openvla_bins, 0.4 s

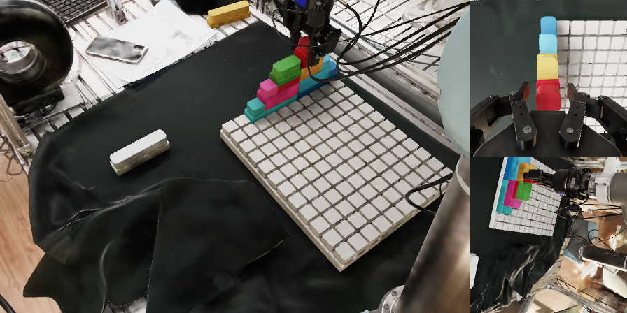R 147 -217 865, -1 60 80, 58 66 -48, 61. Camera 716, 2 -60 -80

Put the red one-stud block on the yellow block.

129 117 113 128 128 128 205
